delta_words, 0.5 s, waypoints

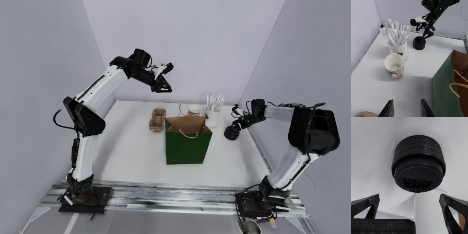R 429 597 586, -21 87 46, -88 4 -48, 87. L -22 332 579, 84 52 16, 19 -2 -98, 31. Camera 696, 2 67 74, 100 -3 0

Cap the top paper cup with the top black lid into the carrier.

R left 10 down 8 near 8 tipnear 1 ccw 2 tipleft 2 open 1 L left 1 up 4 tipaway 1 close 1
